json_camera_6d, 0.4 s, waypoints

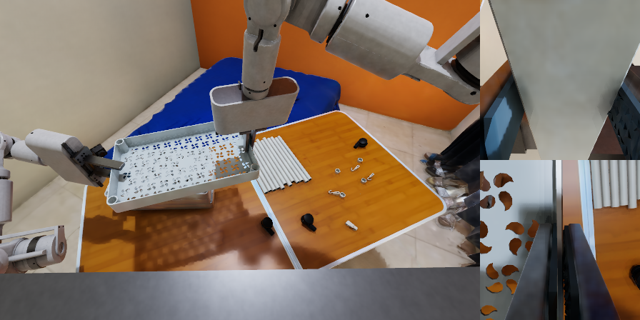R 21 -37 529, -4 49 87, 97 -20 16, 2. L -275 27 483, 97 18 -14, 1 -64 -77, 34. Base. Camera 668, 0 -63 -77
{"right": {"position": [0.021, -0.037, 0.529], "rotation": [-0.251, -0.847, 0.468, 0.967, -0.201, 0.155], "gripper": 0.002}, "left": {"position": [-0.275, 0.027, 0.483], "rotation": [0.228, -0.746, 0.625, 0.011, -0.640, -0.768], "gripper": 0.034}, "base": [0.000, 0.000, 0.000]}

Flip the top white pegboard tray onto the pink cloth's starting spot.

{"right": {"position": [0.020, -0.037, 0.529], "rotation": [-0.241, -0.849, 0.469, 0.970, -0.191, 0.152], "gripper": 0.000}, "left": {"position": [-0.275, 0.026, 0.483], "rotation": [0.228, -0.748, 0.623, 0.009, -0.638, -0.770], "gripper": 0.074}, "base": [0.000, 0.000, 0.000]}
